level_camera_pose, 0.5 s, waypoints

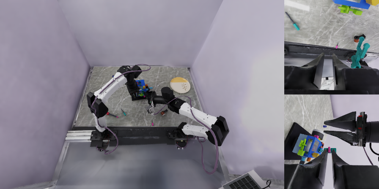R 31 695 430, -91 33 25, -31 -94 14, 11. L -37 719 442, 14 98 12, 93 -17 33, 20. Camera 937, 1 85 53, 100 -2 0
R508674358409533525469406514011 L491680360514598512593483533020

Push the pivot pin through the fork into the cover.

R514668375415553498463445575000 L466714343472588538581501558038
